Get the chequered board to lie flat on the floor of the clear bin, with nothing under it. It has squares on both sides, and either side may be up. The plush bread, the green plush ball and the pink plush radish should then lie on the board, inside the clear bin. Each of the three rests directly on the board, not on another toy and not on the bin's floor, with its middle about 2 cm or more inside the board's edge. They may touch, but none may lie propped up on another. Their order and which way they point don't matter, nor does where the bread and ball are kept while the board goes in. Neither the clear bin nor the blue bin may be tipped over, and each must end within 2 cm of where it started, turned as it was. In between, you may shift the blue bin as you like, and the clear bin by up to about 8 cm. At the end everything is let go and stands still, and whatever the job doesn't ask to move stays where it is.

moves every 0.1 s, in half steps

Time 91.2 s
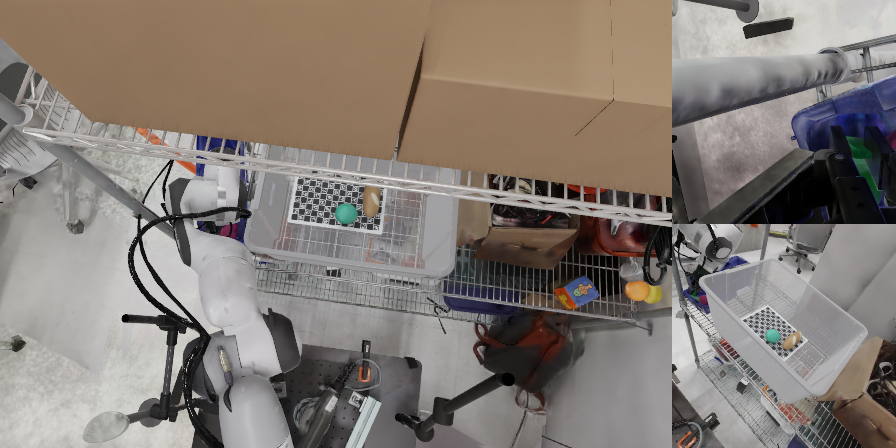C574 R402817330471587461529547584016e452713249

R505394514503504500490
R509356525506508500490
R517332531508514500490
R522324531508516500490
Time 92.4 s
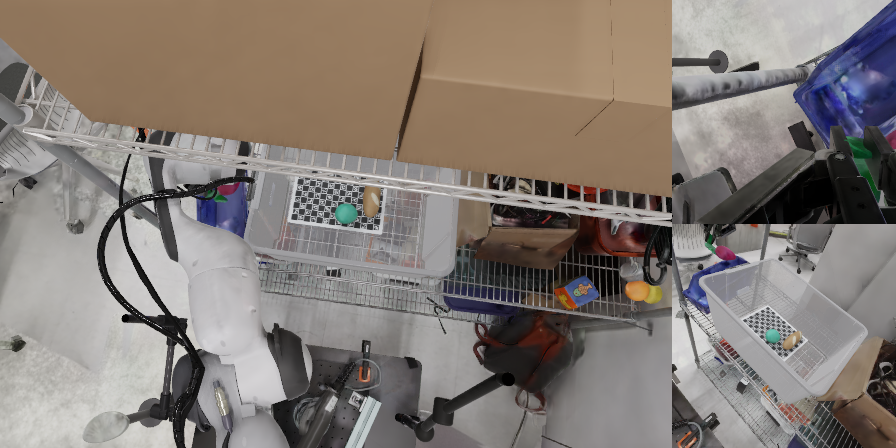C574 R415756348468593484553532578016e459685241

R571440519502532509490
R577456520500532508490
R560470513500526508490
R561482518500526508490
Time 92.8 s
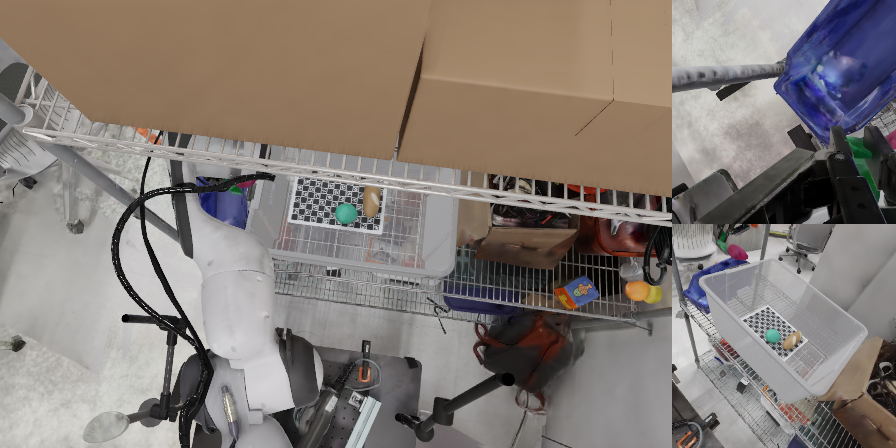C574 R426750352466593489564531570016e463682240

R564490518500528508490
R560494519501528510490
R567504523501530510490
R571512528501532510490
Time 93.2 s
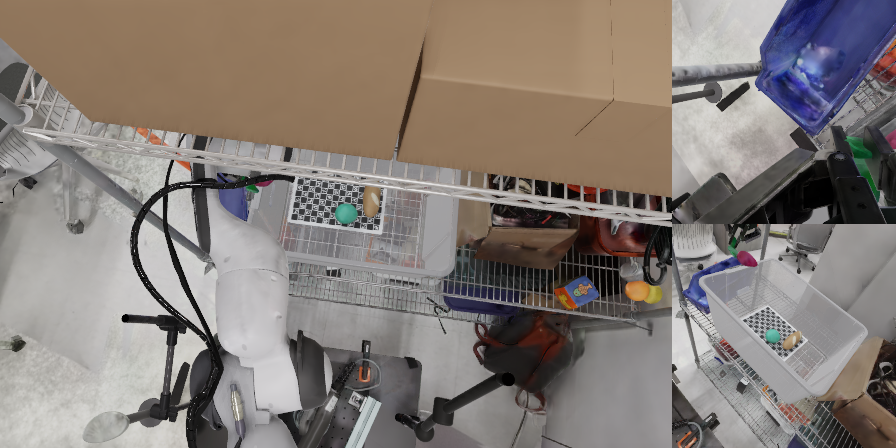C574 R437751354465593491572533561016e467682241

R558512523502528511490
R557526527502528511490
R554540530502528511490
R552548534502530511490
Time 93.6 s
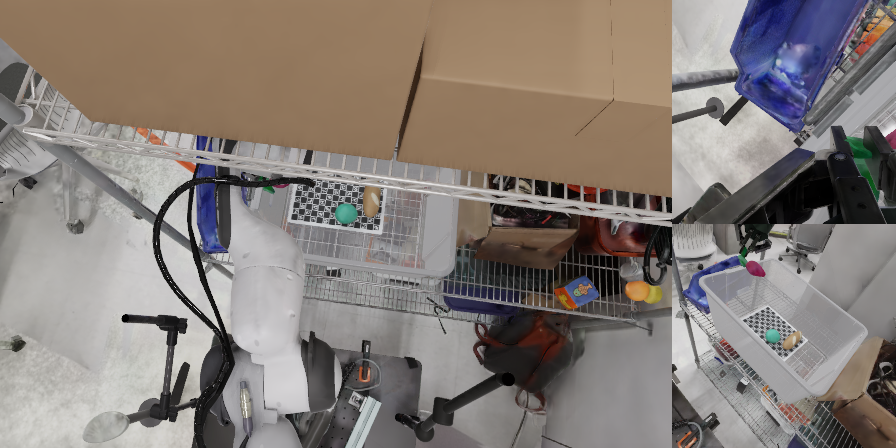C574 R447756357463593494579535551016e470683241

R550562535501530513490
R549570537501530513490
R547574538501530513490
R534556534504524510490
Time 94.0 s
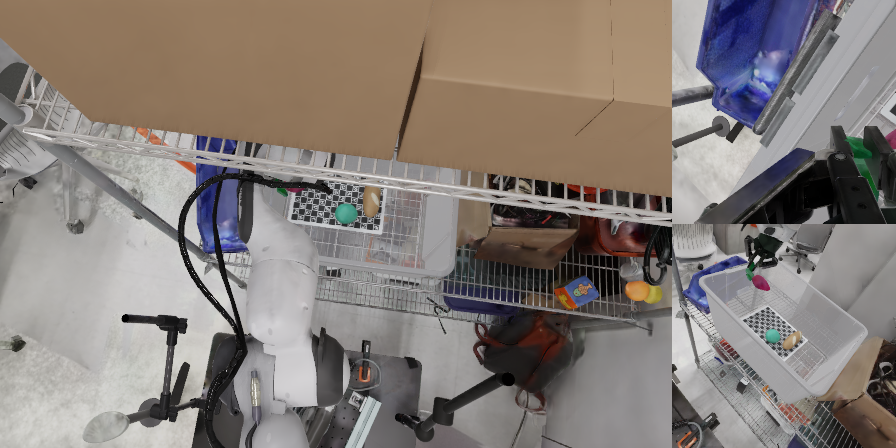C574 R455766360460591497583538540015e473687243

R531558534504524510490
R529562536504524510490
R533570537504526510490
R529558533504522510490
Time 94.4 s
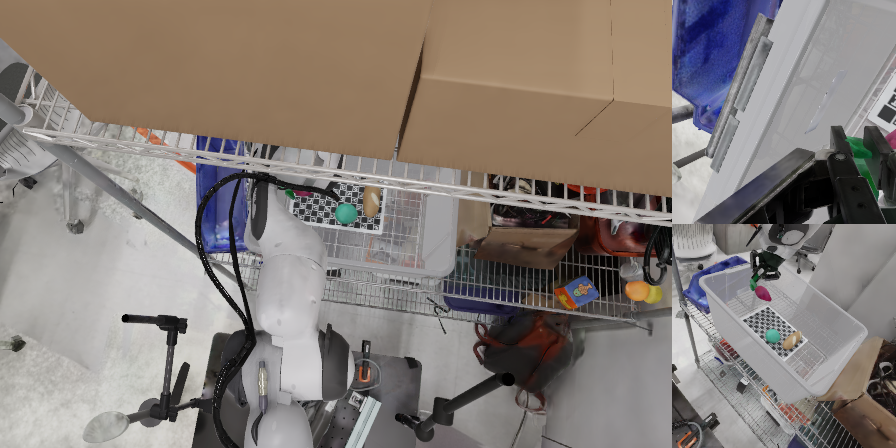C574 R460777362458591499586540531015e475691246

R529564533504522510490
R529568536505524509490
R530576540505526509490
R525562537505522509490
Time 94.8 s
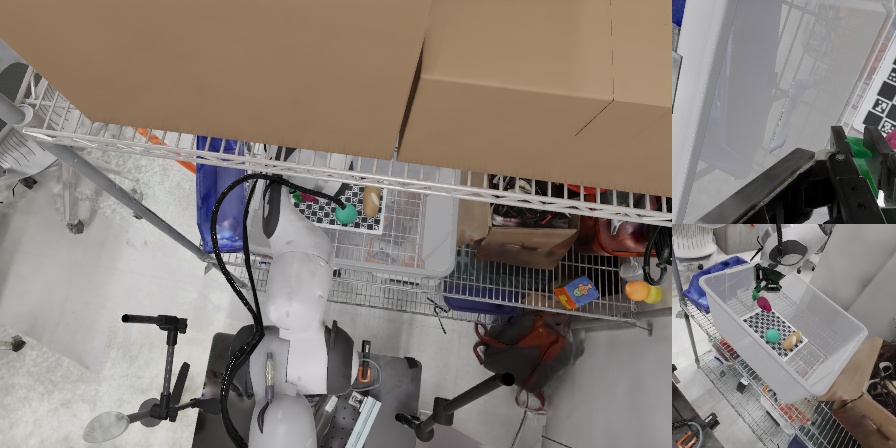C574 R464788363456590501588542522015e477697248

R524566535505520509490
R524570535505520509490
R523572538507520507490
R521574538507518507490
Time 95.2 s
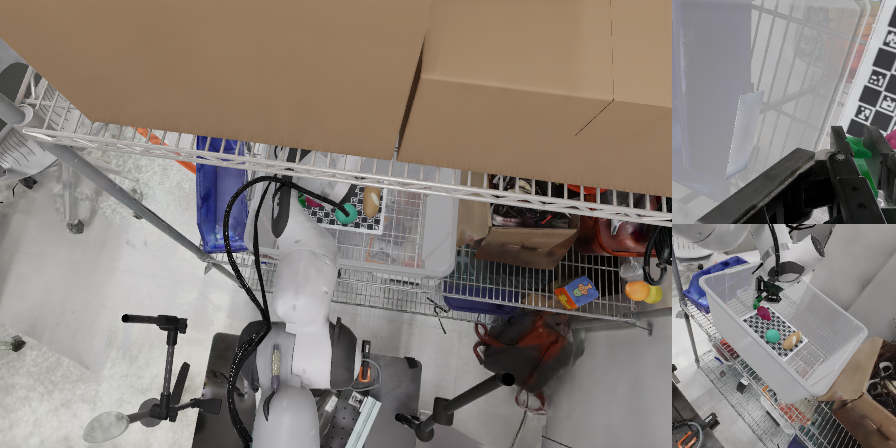C574 R468799364455589503589544515015e479703249

R516566536508516506490
R512556535509514508490e501556513
R508542533509512508490e498548510
R507532532510508505490
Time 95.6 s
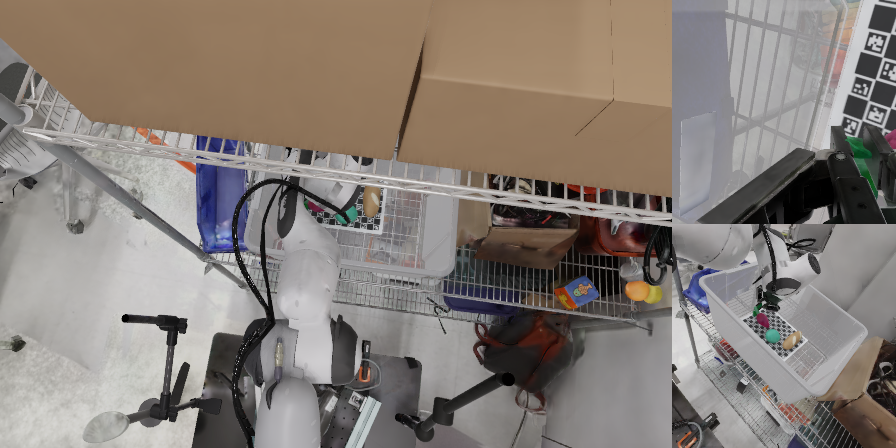C574 R469809365453588505588546509015e479709251

R505526530510504502490
R504522529510502502490
R504514529510502502490
R506514527510502502490
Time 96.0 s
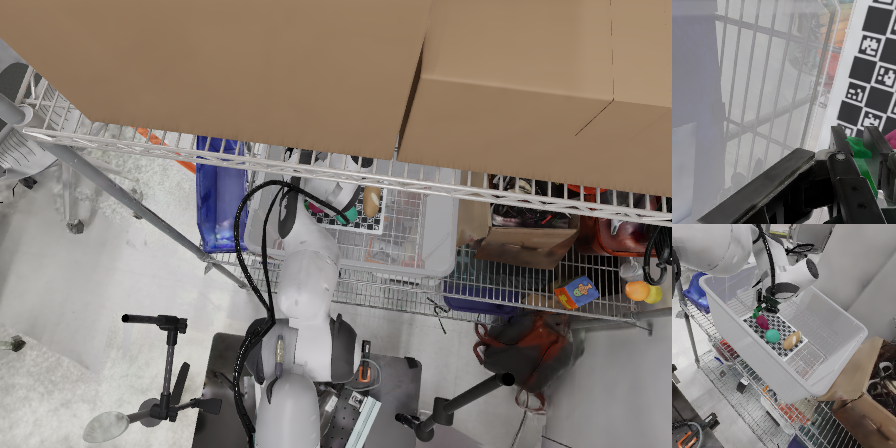C574 R469812366454588505588546509015e479713252

R504512526510502502490
R506514524510502502490
R504514523510502502490
R506510524510502502522
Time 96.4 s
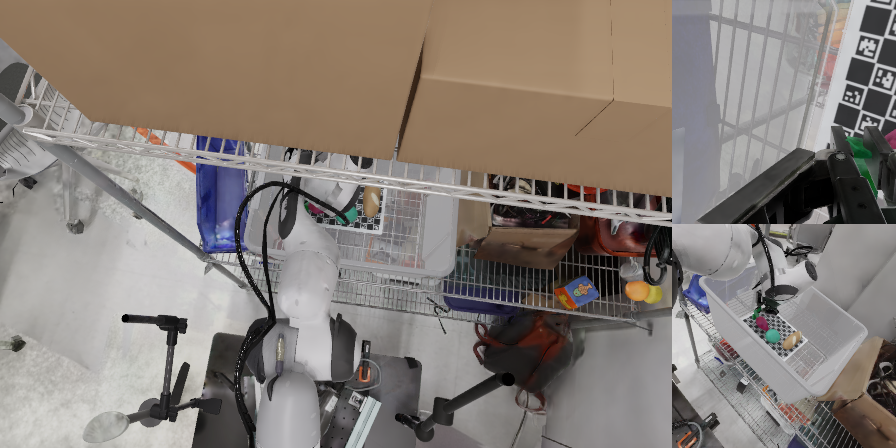C574 R469815366454588504588546509015e479715252

R506506524510502502522
R506502524511502503522
R507498523511502503514
R507498523510502502505
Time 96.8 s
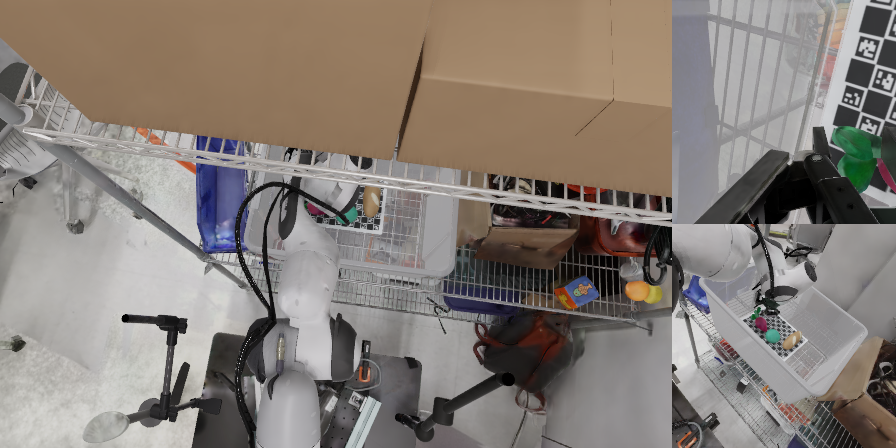C574 R469815366453588505588546509037e479716252

R507498523510502502500
R506500519510502502500
R504502513507500502500
R503502506
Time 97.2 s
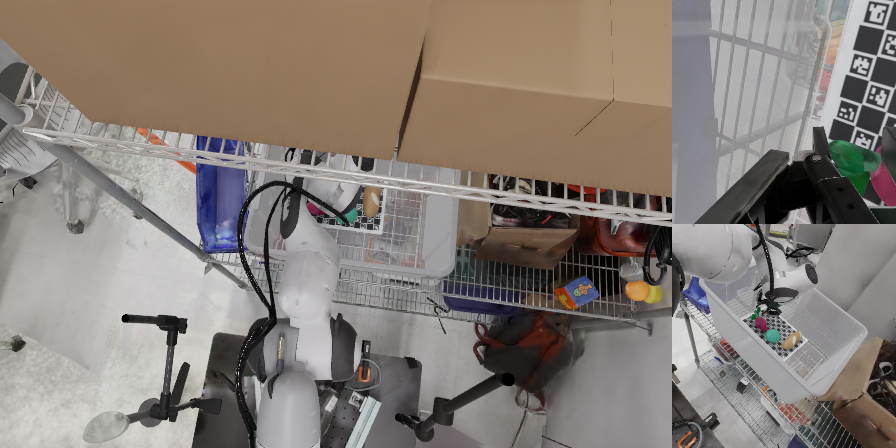C574 R470815369453588509588547510037e479716252

hold
hold
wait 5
R513476496
R526450493
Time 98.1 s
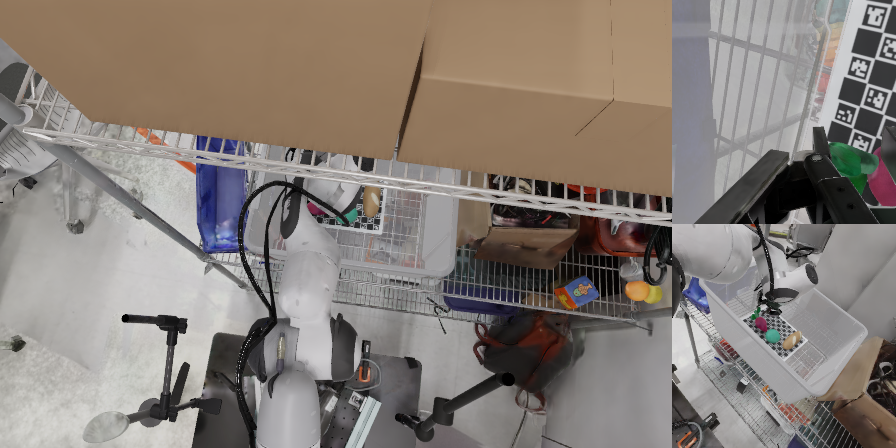C574 R470815369453588510588546511037e479716252

R532422488499500499506
R532398479499498499506
R526374463496496496519
R520360447495492494515
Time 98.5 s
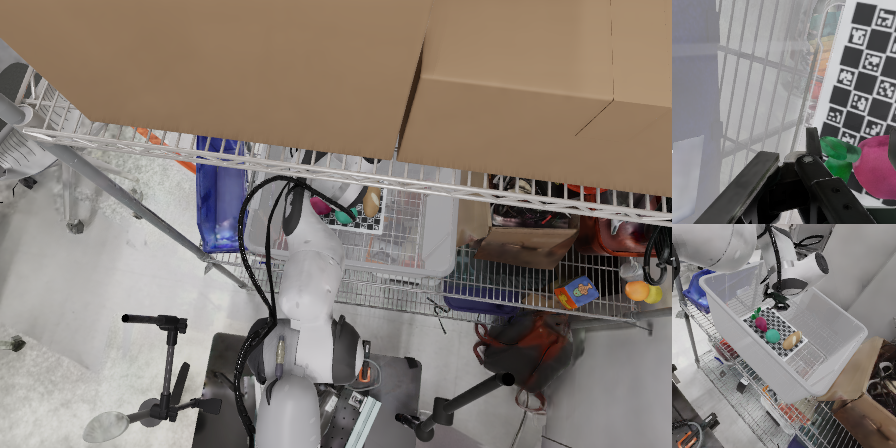C574 R475804372455588513589544511045e480711251

R509352433493490490527
R503352422495488486518
R493360415494488484526
R489368410495488483519
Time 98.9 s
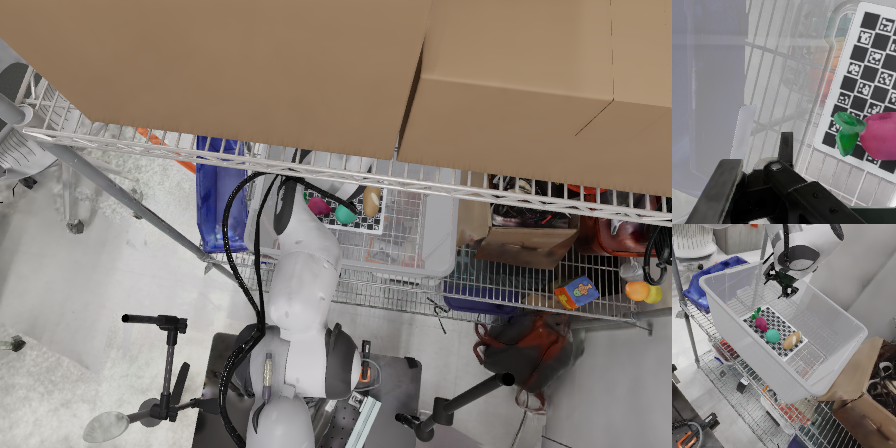C574 R477780369459590514591539516078e478693246

R489388410494490484513
R492402410495490486500
R496440423493492490500
R498470435492494494500
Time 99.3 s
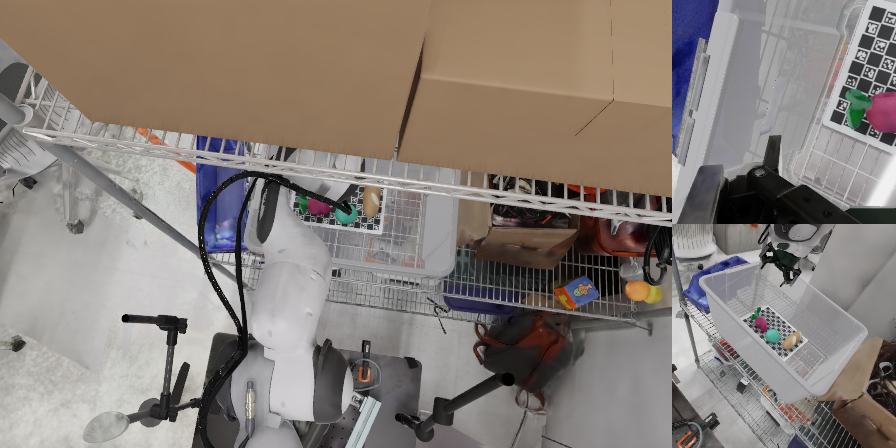C574 R475765364463592514592534520087e474680240

R502494445492496494500
R504506453490496495500
R504508459492496494500
R501504465493496495500
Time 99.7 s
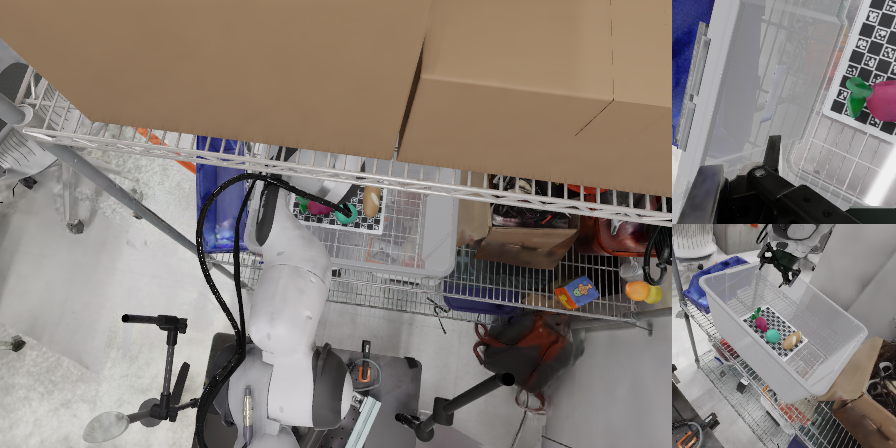C574 R476766361464593512592533520087e474678238

R499498469495498497500
R498496477
R499496484
R500498492
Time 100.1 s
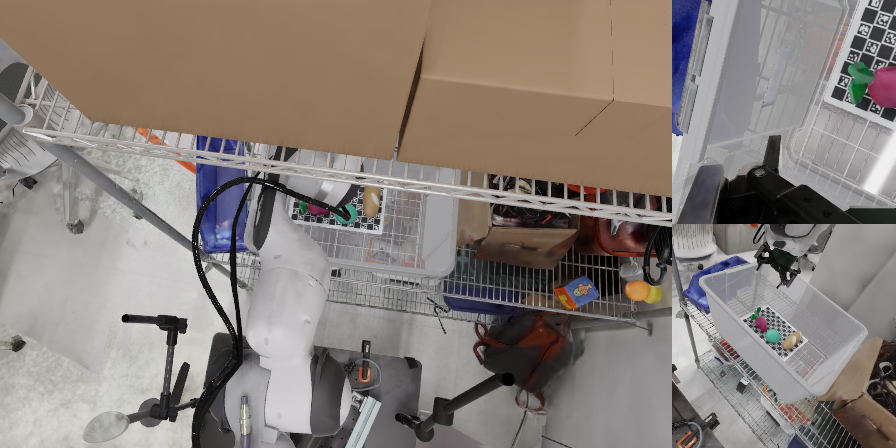C574 R476765357465593510592532520087e474676236

hold
R500504503
R500504506
R500502506
R500502506
R500502506
R501502507
R501502507
R501502507
R501502507
R501502507
R501502507
R500502508
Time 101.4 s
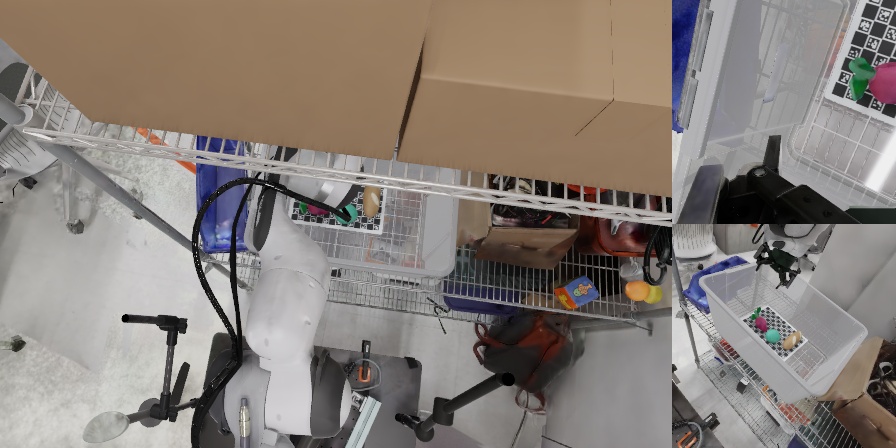C574 R476765357465593510592533520087e474675236

R500500506
R500500506
hold
hold
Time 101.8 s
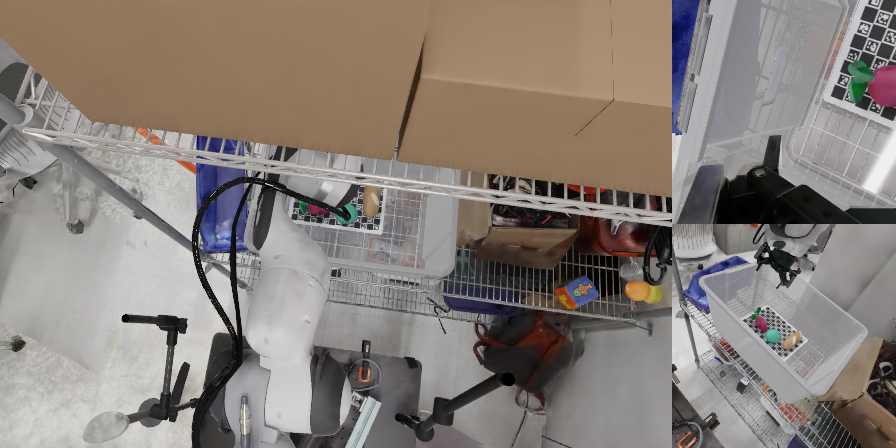C574 R475765357465593510592532520087e474676237

hold
hold
hold
hold
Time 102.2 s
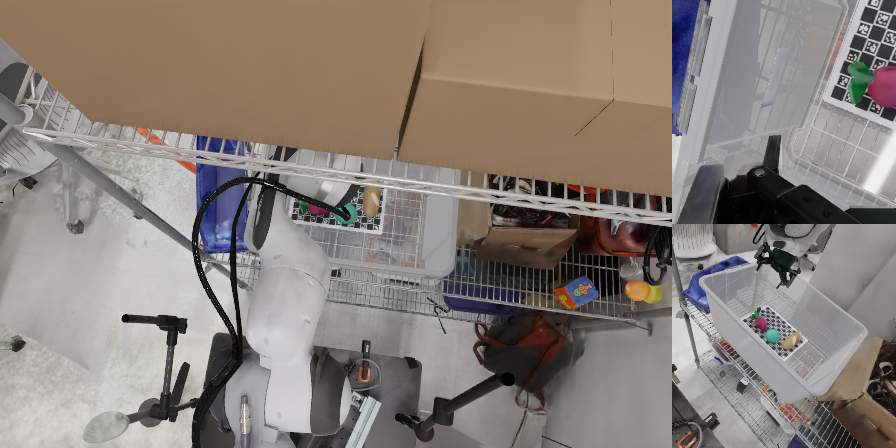C574 R475765358465593510593532520087e474676237

done
